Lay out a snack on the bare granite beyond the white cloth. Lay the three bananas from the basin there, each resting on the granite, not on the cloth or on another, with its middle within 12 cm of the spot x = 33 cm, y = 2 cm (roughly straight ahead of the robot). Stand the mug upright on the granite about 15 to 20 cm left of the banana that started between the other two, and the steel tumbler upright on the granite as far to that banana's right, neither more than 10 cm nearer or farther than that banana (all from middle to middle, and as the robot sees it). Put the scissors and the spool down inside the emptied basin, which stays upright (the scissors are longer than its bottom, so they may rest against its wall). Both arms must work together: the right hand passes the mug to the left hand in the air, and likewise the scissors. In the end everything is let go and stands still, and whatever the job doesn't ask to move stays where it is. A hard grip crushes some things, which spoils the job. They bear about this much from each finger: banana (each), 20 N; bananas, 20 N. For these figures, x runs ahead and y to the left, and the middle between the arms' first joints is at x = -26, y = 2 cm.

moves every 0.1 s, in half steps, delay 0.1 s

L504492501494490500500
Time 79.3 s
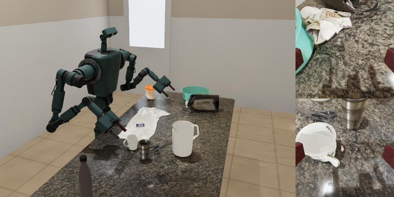C520 R463679600574562474466501406086e352679626 L549680789573563473441537428086e457683847

L506482500487480498500
L511472500478470497500
L513466502472464497500
L513468500474466498500
L510472499478470499500
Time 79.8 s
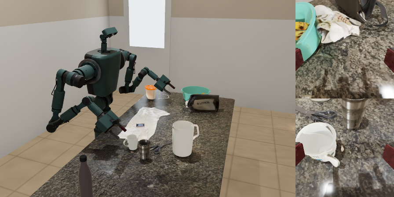C520 R463679600574562474466501406086e352679626 L551675789579558480460524412086e456687834

L508478499484478497500
L506484500489484498500
L503492501494492500500
hold
hold
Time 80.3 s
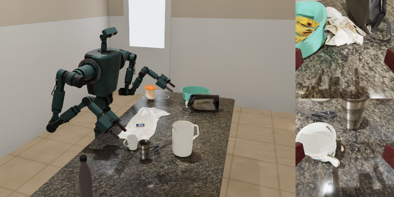C520 R463679600574562474466501406086e352679626 L553671789582556486474514404086e457689821

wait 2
L513492506494484502500
L527484512489468504500
L548474517482452508500
L559470524477442514500
L567470530476440517494
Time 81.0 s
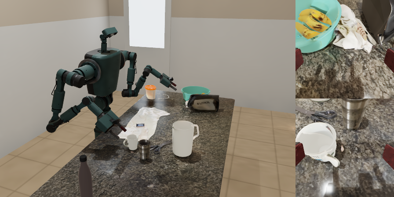C520 R463679600574562474466501406086e352679626 L560668792580560503501504400086e468686807

L573476534476440521494
L581488544478442527487
L586496553477446531488
L589502562478450535483
L592504563477452538486
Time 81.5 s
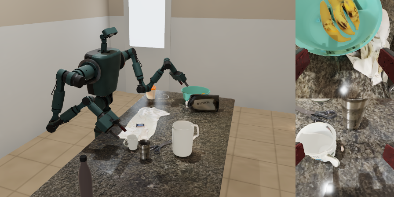C520 R463679600574562474466501406086e352679626 L581666804553581526554493416068e498667788

L579504557480460533486
L566500549484466527490
L548500534488476521491
L536496525492484513494
L517498513496492506500
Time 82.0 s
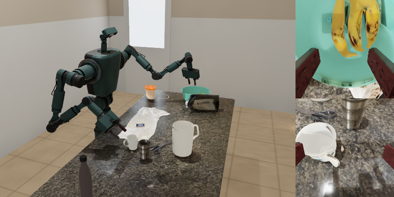C520 R463679600574562474466501406086e352679626 L597669817521595525578500438048e521642793

L505496502
hold
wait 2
L501520508499500504500
L501542516498500511500
L503566527495500517500
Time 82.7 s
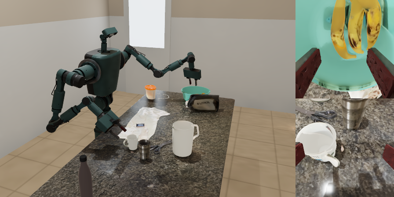C520 R463679600574562474466501406086e352679626 L599671818516596524579502439047e524638796

L502582531495500521500
L502576531496500518500
L503564527497500516500
L504546518498500511500e516478541
L503532514497500510500e512480536
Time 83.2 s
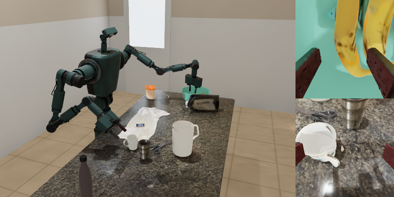C520 R463679600574562474466501406086e352679626 L599689825501598520578512439047e527635804

L501516510
L501502504
hold
hold
hold
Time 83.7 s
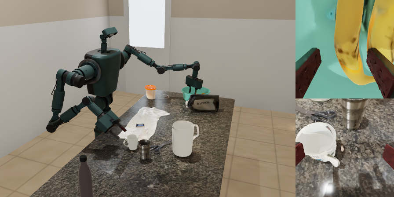C520 R463679600574562474466501406086e352679626 L600693827497598519578514439047e529632809

L497512503
L496526508
L496530508
L498528507
L498528507
L498528507e494518515
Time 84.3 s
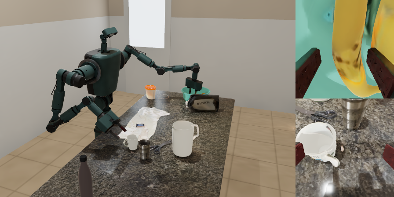C520 R463679600574562474466501406086e352679626 L600698828498598519578514438047e528635810

L499526504e495516517
L498524507
L499512504500500500495
L500504500500500500495
L500502500500500500491
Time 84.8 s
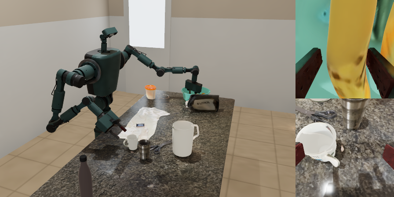C520 R463679600574562474466501406086e352679626 L599704829498598519578514439045e528637812

L500500500500500500491
L500500500500500500491
L500500500500500500491
L500500500500500500491
L500500500500500500491
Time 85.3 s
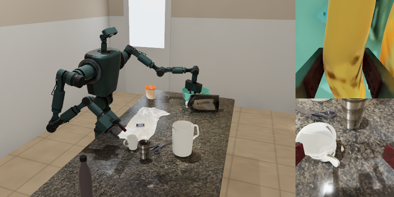C520 R463679600574562474466501406086e352679626 L600704829498598519578514439033e528637812

L500500500500500500495
L500500500500500500495
L500500500500500500495
L500500500500500500506
hold
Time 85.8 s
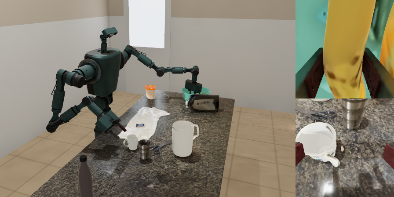C520 R463679600574562474466501406086e352679626 L600704829498598519578514439032e528637812

hold
L500476500
L500452500
L500418500
L502390499
L496378476501508496500
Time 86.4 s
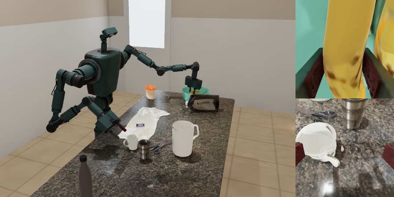C520 R463679600574562474466501406086e352679626 L599692829496598519578514439032e528635811

L487376456500514494500e504490486
L474400420498526494500e495512472
L466422397497536492500
L461444382499538492500
L460454378499538492500
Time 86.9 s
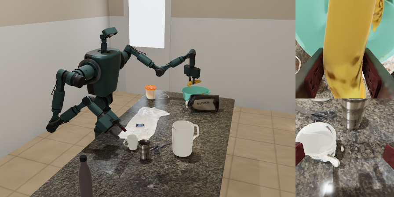C520 R463679600574562474466501406086e352679626 L593664811507598518563509423032e527635804

L458470373497538492500
L457482371499538490500
L456494367499538490500
L456500367497538492500
L455502370497538492500
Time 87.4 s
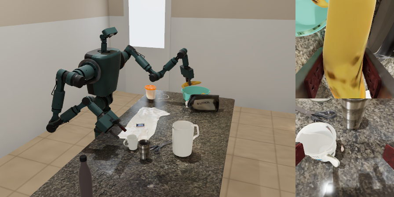C520 R463679600574562474466501406086e352679626 L582658777521597511533504406032e520641787

L454502368499538492500
L456504367499538492500
L456506367499538490500
L455514370497538491500
L455522370497540492500
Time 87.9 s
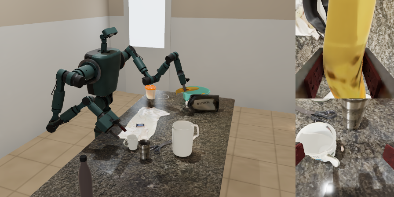C520 R463679600574562474466501406086e352679626 L571659743531595501499502400032e510645773

L455532372499540492500
L456540373499538492500
L457548377499538492500
L458552379497538491500
L458554379497538492500
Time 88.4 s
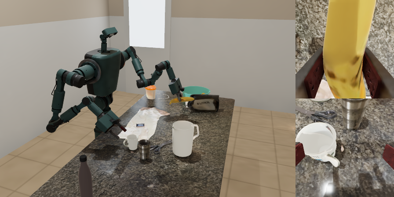C520 R463679600574562474466501406086e352679626 L560669709537592488464502407032e501649765

L458554379499538492500
L458552379499536490500
L459552381499536492500
L463550394498534494500
L467546406497530492500
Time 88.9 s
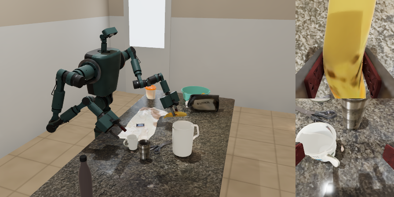C520 R463679600574562474466501406086e352679626 L549684678537589474435505424032e495649759

L476548432498520494500
L482552455499514496500
L491556475499508498500
L496560489
L499550496
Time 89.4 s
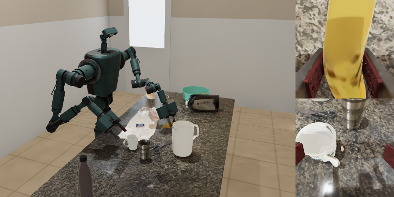C520 R463679600574562474466501406086e352679626 L544698664536587467425507435033e492647756

L499540498
L500522500
L498506501
hold
hold
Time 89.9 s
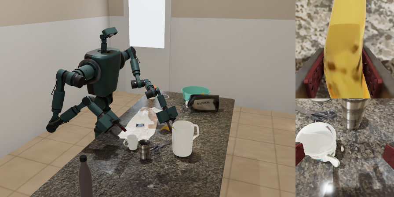C520 R463679600574562474466501406086e352679626 L545704664537587467424507435033e491648756

hold
hold
L500500500500500500516
L500500500500502500516
L500500500500502500507
hold
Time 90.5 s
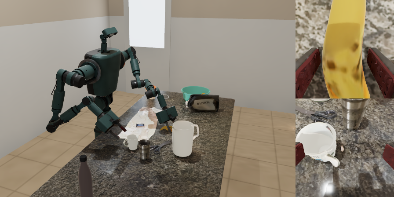C520 R463679600574562474466501406086e352679626 L544704664536587467424507435048e491648756

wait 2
L501474502
L501450502
L511426526500490500500
L520410552498480501500
L535426587496470501500
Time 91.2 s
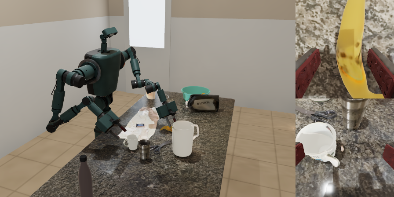C520 R463679600574562474466501406086e352679626 L545692667537587468427506432048e492648757

L546448615494462502500
L548458625494458502500
L546454626494458502500
L548454625494458502500
L547454623494458502500
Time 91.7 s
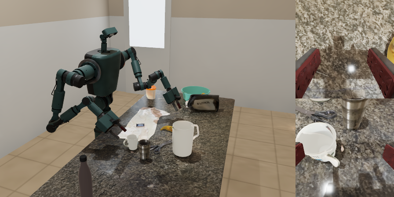C520 R463679600574562474466501406086e352679626 L555678694545587477452502412048e495656765

L547456623494458502500
L548458625494458502500
L549464629494458502500
L549470629494458502500e518498521
L550480631494458502500e519498523
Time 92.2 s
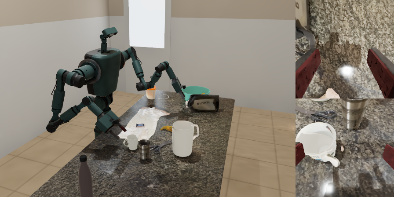C520 R463679600574562474466501406086e352679626 L569667731549587493494495400048e501658774

L550486631494456502500
L550492631494456502500
L550496631494458502500
L550498633494458502500
L550498633496458501500
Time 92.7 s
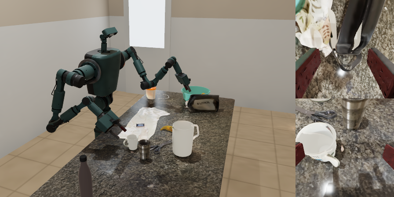C520 R463679600574562474466501406086e352679626 L581665762547588506530491405048e506657782

L550500631496458501500
L550502631494458502500
L547510623494460502500
L542518615494462502500
L534524592496470501500
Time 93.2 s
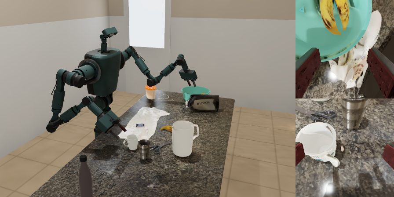C520 R463679600574562474466501406086e352679626 L595667799539590520567487427048e515653794

L528526575496474501500
L520524552498482501500
L515516537498488501500
L507508519
L502500506
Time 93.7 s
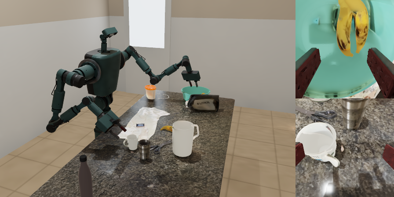C520 R463679600574562474466501406086e352679626 L601673815534591525579487441048e518652801

hold
hold
L508518506501502502500
L515536512502506506500
L524556521501508510500
L530568526502510512500
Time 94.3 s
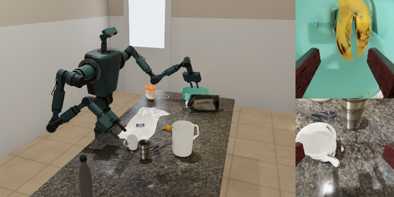C520 R463679600574562474466501406086e352679626 L604677816532592524578489439048e519651803

L528564524501510510500
L524554521501508508500
L519540517500506506500
L515528512499504504500
L508514506
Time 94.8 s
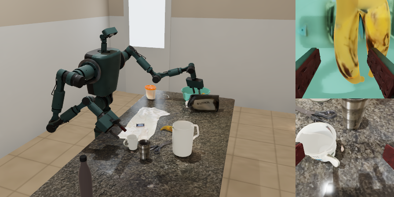C520 R463679600574562474466501406086e352679626 L609692822526594523574496433048e521649808

hold
hold
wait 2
L501512504
L501524510
L503526509
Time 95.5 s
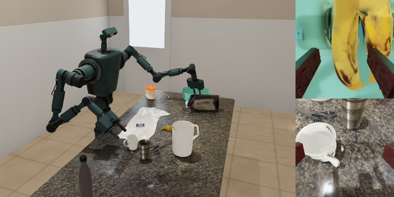C520 R463679600574562474466501406086e352679626 L611694823526594523574496433048e522648809

L505528507
L506526506
L506526506
L506524506
L506522506
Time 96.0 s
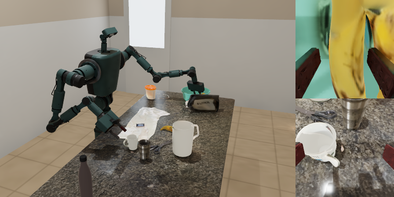C520 R463679600574562474466501406086e352679626 L612701824526594523574496432048e521649811

L504512505500500500495
L501504502500500500495
L498502501500500500491
L498500501501500502491
L500500500501500502491
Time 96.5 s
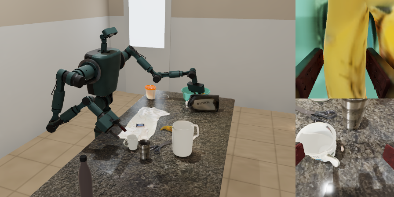C520 R463679600574562474466501406086e352679626 L613704825526594523574496432040e521649811

L500500500500500500491
L500500500500500500491
L500500500500500500491
L500500500500500500491
L500500500500500500495
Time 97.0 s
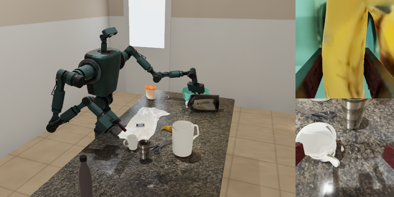C520 R463679600574562474466501406086e352679626 L613704825525594523574496432033e522648811

L500500500500500500495
L500500500500500500495
L500500500500500500506
hold
hold
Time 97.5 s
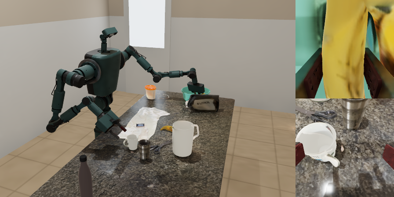C520 R463679600574562474466501406086e352679626 L613704825525594523574496432033e522648811

L496476501
L491452505
L497418503
L504390499
L500376475499508498500
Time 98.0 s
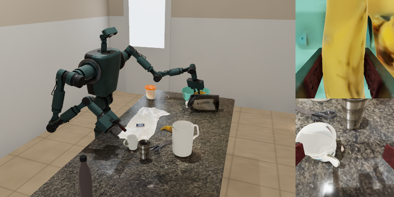C520 R463679600574562474466501406086e352679626 L611692826524594522574497433033e523646811

L490374453499516498500
L472398421500526500500
L462420397500536500500
L455442382500540500500
L452452379499540498500
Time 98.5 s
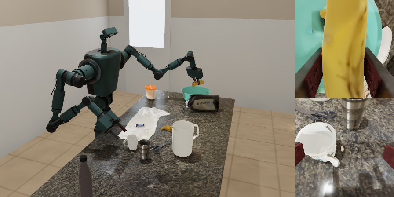C520 R463679600574562474466501406086e352679626 L607666811529594518560497420033e525640804

L448470376500540500500
L447482372500540500500e482512455
L446492370498540501500e479514457
L447500372500540500500
L446502370500540500500
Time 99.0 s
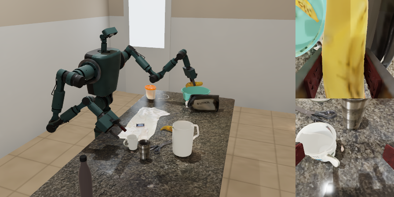C520 R463679600574562474466501406086e352679626 L592658775534594505523496403033e520644790

L446502370500540500500
L446504370500540500500
L446506370500540500500
L447516372500542500500
L447526372498542501500
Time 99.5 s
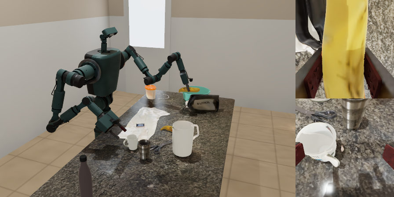C520 R463679600574562474466501406086e352679626 L578659741534594492486497401033e513645777

L447540377498540501500
L448548380500540500500
L449558384501540502500
L452562385500540500500
L452566387500540500500
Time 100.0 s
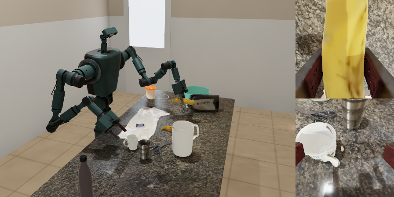C520 R463679600574562474466501406086e352679626 L565671709528594480450497413033e505647768

L451566388500540500500
L457560401500534500500
L462556414500530500500
L473556440500522500500
L484554459498514501500
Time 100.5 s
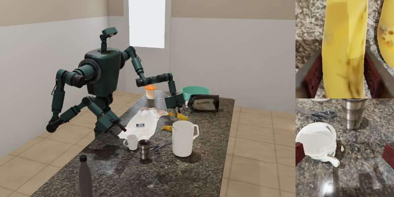C520 R463679600574562474466501406086e352679626 L553689683520594473425497434033e501645762

L490560478500508500500
L494562489
L496552495
L499540498
L500520500
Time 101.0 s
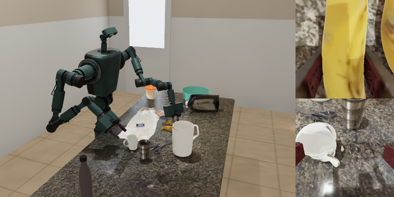C520 R463679600574562474466501406086e352679626 L551703679518594472422497437033e499646761

L500504500
hold
hold
L500500500500500500515
L500500500500500500515
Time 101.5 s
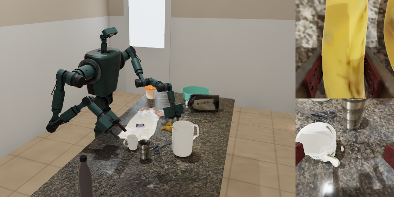C520 R463679600574562474466501406086e352679626 L551704679519594471422496438033e499646761

L500500500500500500507
hold
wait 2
R516496492500508500500 L501478502
R535494486501516502500 L501454502
R556490478501524502500e616530456 L511426519498490501500
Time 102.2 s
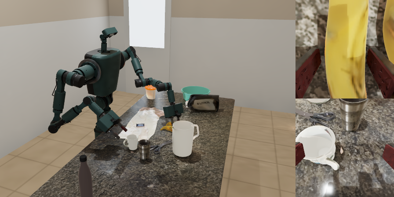C520 R465679599573562471462501407086e358681626 L551702679519594472422497437048e499647761

R570486471499530503500e640524451 L518408540496482501500
R565486469497526503500 L532420574494468502500
R558486478501524502500 L544436601494456502500
R541490484501518502500 L548444613495454504500
R532492489498512501500 L548446613495454504500
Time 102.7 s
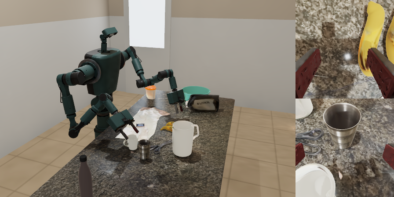C520 R480676592562564456442500419086e387686621 L559681696524593473441492419048e501649766

R514498493498506501500 L550446614494452502500
R504498499 L550448614494452502500
L549456616492452503500
L550460618492450503500
L551472622495450504500
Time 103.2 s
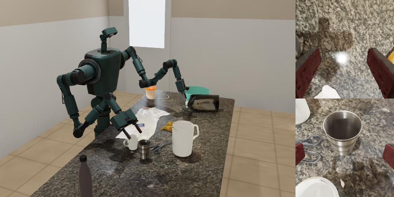C520 R483676591560564452439499421086e393686621 L570669723531593480478486404048e505651772

L553478621495452504500
L553486623492452503500
L553492623492452503500
L552498626494452502500
L552498626494452502500
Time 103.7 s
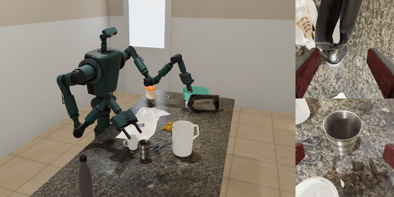C520 R483676591560564452439499421086e393686621 L585664758535593490527480406048e512650782

L552500626495452504500
L554500625495452504500
L553504623494452502500
L552510624492452503500
L546516615494454502500
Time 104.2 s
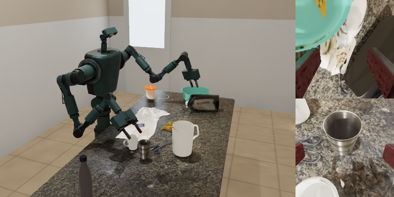C520 R483676591560564452439499421086e393686621 L599666791534594501566477429048e519646794

L543520606494458502500
L536520585496466501500
L529518572496472501500
L522514550498480501500
L514510535498486501500
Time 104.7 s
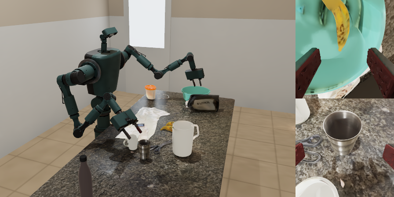C520 R483676591560564452439499421086e393686621 L609671815531595508586476455048e524642804

L508506518498494501500
L502502506
hold
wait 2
R516516490 L507516502
R529532481 L512534504500496500500
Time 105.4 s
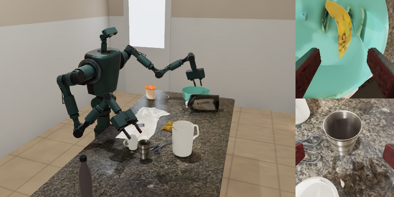C520 R484676591560564452439499421086e393686621 L611673818530595509588476459048e525641806

R538542474 L518554509500494500500
R541544471 L521570512500494500500
R539542472 L519568512
R537540472 L517558511500496500500
R529532475 L513542508
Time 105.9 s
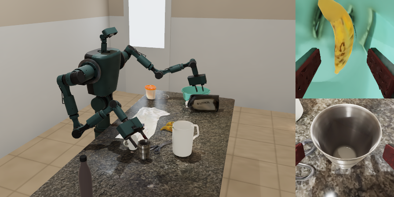C520 R494687585560564453439499421086e392686619 L616687820530595510590475463048e524642808

R523524481 L510528505500498500500
R512512492 L505514502
R503504497 Le501502510
Le501502510
hold
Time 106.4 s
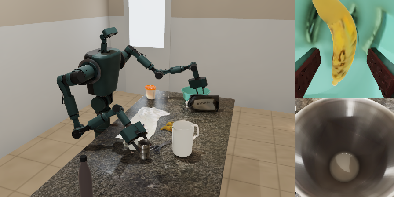C520 R497691582560564452439499421086e393685617 L618692821530595510590475465048e525642810

hold
hold
R500500500502500499495 L506512500
R500500500502500499495 L511524502
R500500500500500500491 L511526502
R500500500500500500491 L510526503
